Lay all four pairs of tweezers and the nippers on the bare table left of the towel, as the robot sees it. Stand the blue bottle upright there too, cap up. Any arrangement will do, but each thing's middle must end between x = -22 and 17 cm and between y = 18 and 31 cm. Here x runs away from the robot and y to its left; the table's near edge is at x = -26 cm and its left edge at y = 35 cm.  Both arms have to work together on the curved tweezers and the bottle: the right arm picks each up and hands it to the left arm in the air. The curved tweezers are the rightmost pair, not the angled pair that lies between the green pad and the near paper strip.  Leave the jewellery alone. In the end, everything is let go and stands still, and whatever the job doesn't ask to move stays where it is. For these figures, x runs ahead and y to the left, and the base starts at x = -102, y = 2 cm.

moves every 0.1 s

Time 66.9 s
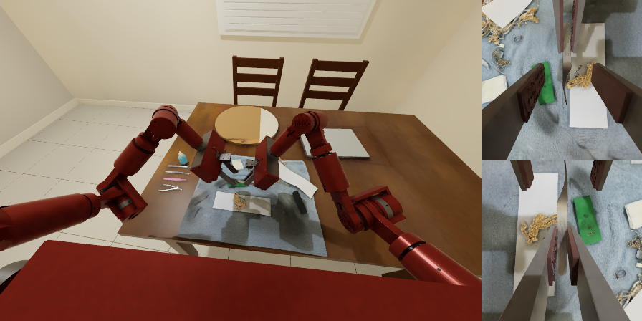C548 R505633341457590505511500599009e571601293 L495627341554584493489499401047e409603316 E506549

L504506500500499500476
L508512500500499500476
L507511499500500500490
L505508499
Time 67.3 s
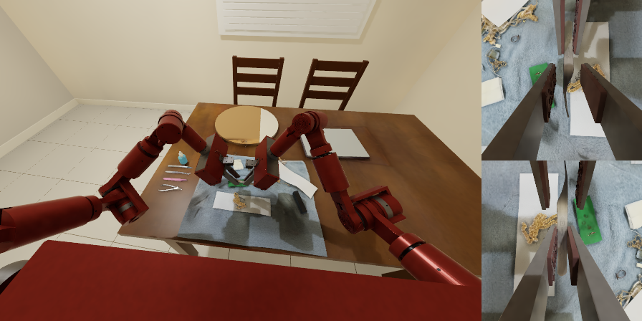C548 R505633340457590505511500599009e571601293 L497631341554584494490500401024e410605315 E506549

L503504500
hold
hold
hold
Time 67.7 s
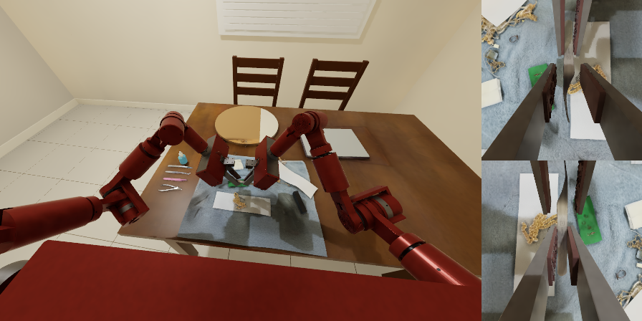C548 R505633340457590505511500599009e571601293 L498632341554584494490499401023e411605314 E506549

L500500500500500500477
L500500500500500500477
L500500500500500500492
L500499500500500500492
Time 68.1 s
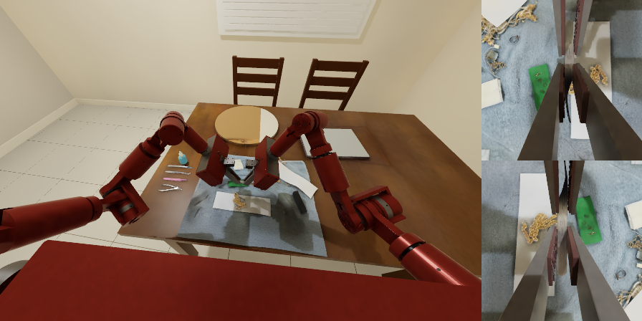C548 R505633340457590505511500599009e571601293 L498632341554584494489500401008e411605314 E506549

L500500500500500500492
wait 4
R500500501500500500536
R500500500500500500536
R500500500500500500524
hold
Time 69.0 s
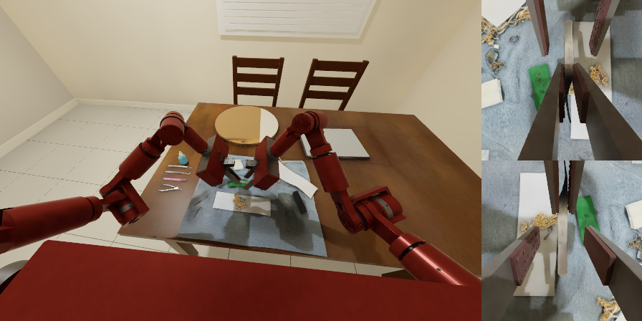C548 R505633340457590505511500599044e571601293 L498632341554584494489500401008e410605314 E506549

hold
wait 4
R503495500 L488498501
R505489499 L477497502
R513483498500501500500 L458500501500500498493
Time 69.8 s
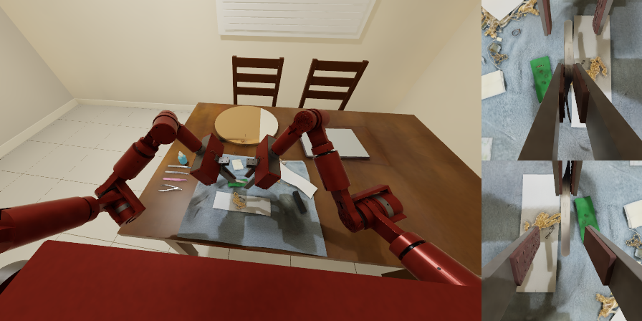C548 R506630340457590504511500599044e572600293 L491631342555583494489500401008e405606313 E506549

R520479498500502500500 L444503498500500496493
R525483497500504500500 L437508496499499496493
R529489495500505500500 L437509495499500496493
R531496494500506500500 L437509495499500496493
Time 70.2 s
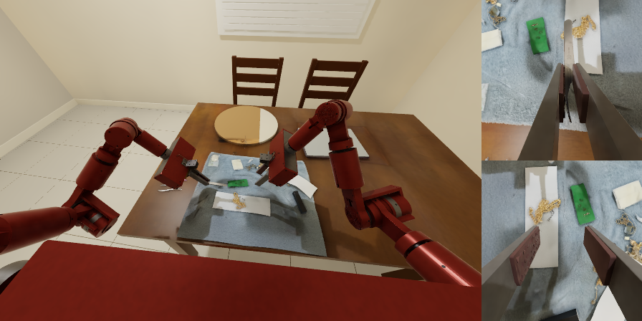C548 R517624338458590507517500599044e577601294 L465634341561579494489500401008e383612305 E506549

R532499495500507499500 L438509495499500496493
R532500494500507499500 L438509495499500496493
R532499494500506500500 L438508494499499495493
R531500494499506500500 L439508495499499495493
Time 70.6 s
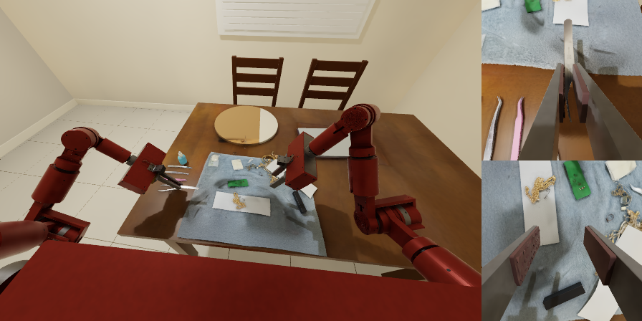C548 R530623336459591511526500596044e584606292 L439637339566575493489501401008e364613292 E506549

R530500494499506500500 L440509495499500496493
R527500495500506499500 L454519496
R524499496500505499500 L468528497499499498493
R519499497500504500500 L484529497
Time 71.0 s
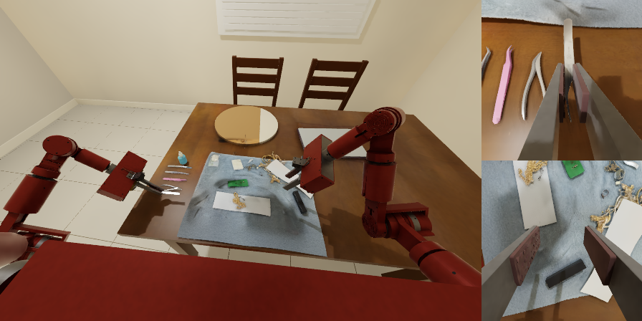C548 R541623333461591514534500594044e590608291 L421646338569572492489500401008e356613282 E506549

R515500497500503500500 L495528498
R509500498 L499519500
R506500499500501500500 L500511500
R503500499 L500504500
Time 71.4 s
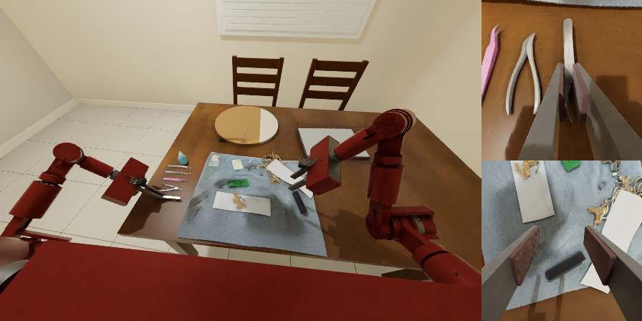C548 R545623333461591515536500593044e592609290 L421653337569572492489500401008e356615280 E506549

hold
hold
hold
L500500500500500500516
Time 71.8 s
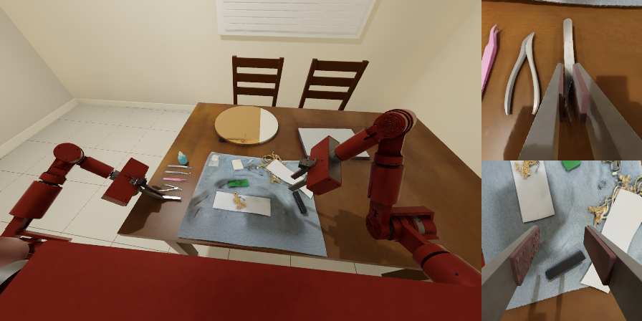C548 R545623333461591515536500593044e592609290 L421653337569572492489500401011e356615280 E506549

L500500500500500500516
L500500500500500500508
hold
hold
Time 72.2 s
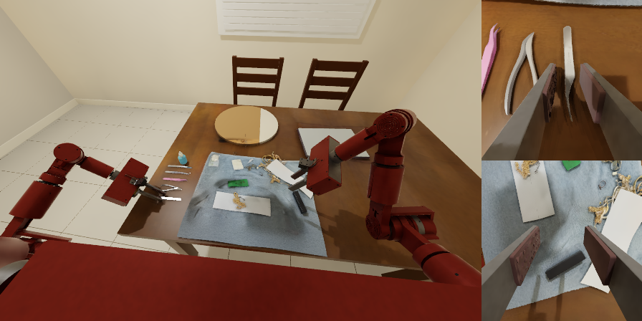C548 R545623333461591515536500593044e592609290 L421653337569572492489500401023e356615280 E506549

hold
L500490500
L500481500
L497466501
L494455501
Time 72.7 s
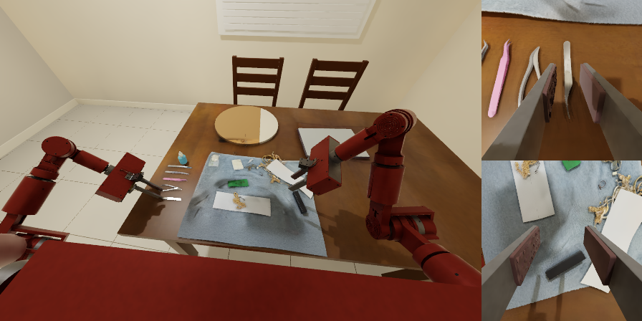C548 R545623333461591515536500593044e592609290 L420643337569572492489499401023e355612282 E506549

L492458502
L492467501
L494478501
L496486501
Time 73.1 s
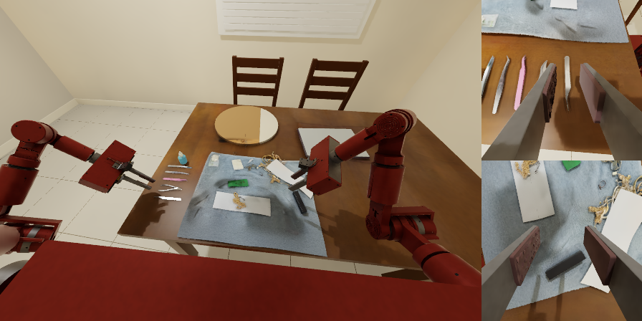C548 R545623333461591515536500593044e592609290 L417631338569572492489500401023e352607286 E506549

L499494500
hold
hold
hold
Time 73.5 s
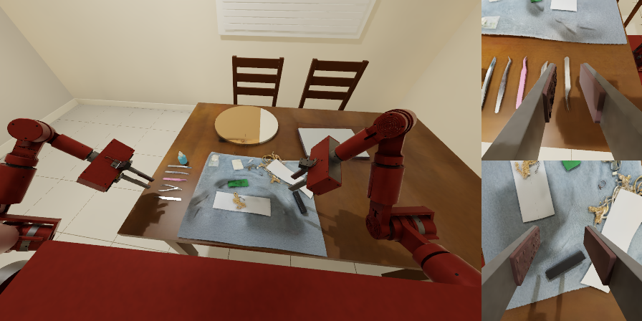C548 R545623333461591515536500593044e592609290 L417630338569572492489500401023e351606287 E506549

hold
hold
hold
hold
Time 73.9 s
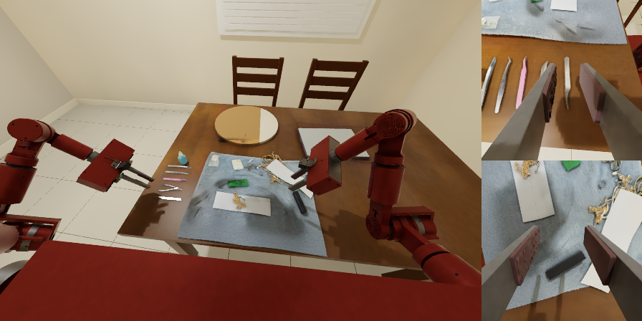C548 R545623333461591515536500593044e592609290 L417630338569572492489500401023e351606287 E506549

hold
hold
hold
hold
